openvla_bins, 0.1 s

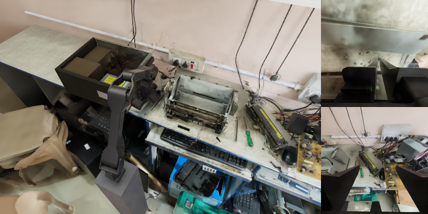R 514 68 647, 33 -15 93, 90 35 -27, 86. L -100 -28 1094, -18 54 83, -47 69 -55, 2. Camera 844, -1 -63 -78

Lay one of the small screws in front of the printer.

128 128 128 128 128 128 255 127 128 120 132 133 139 0
